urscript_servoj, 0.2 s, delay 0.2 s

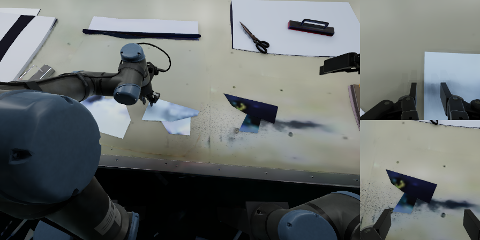R joints -72 -54 -113 -76 81 14, 376 -392 409, 47 -2 -88, 1 -100 3, 88. L joints -94 -110 -115 -46 90 10, 507 163 27, -1 0 -100, -26 -97 0, 32. Camera 72 0 757, 43 1 -90, 1 -100 -1
servoj([-1.2560, -0.9437, -1.9722, -1.3295, 1.4087, 0.2423]) # right
rq_move(0) # right
servoj([-1.6401, -1.9114, -2.0100, -0.7978, 1.5742, 0.1764]) # left
rq_move(162) # left

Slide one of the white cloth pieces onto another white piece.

servoj([-1.6382, -1.9178, -2.0153, -0.7844, 1.5742, 0.1780]) # left
rq_move(163) # left
